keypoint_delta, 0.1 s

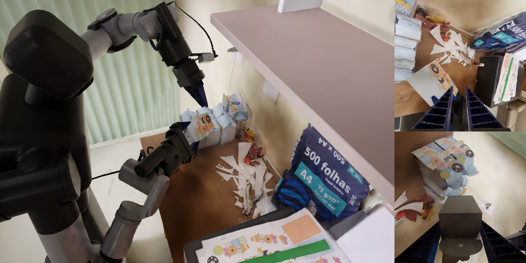R -14 639 661, 38 29 88, -46 -77 45, 62. L 23 537 682, 52 79 -33, 43 -57 -69, 25. Camera 816, 0 69 72, 100 0 0

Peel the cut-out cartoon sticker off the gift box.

R500500500498497502502503498 L500500500498503503502498497
